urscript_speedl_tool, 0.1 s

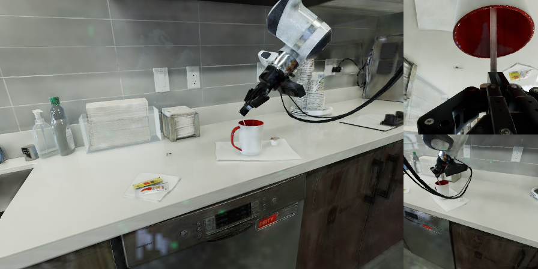R 136 155 712, -67 74 -8, 13 0 -99, 6. Camera 314, -1 31 95, 100 5 0

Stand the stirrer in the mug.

speedl(in_tool([0.000, 0.000, 0.000, 0.00, 0.00, 0.00]), a=5)
rq_move(246)
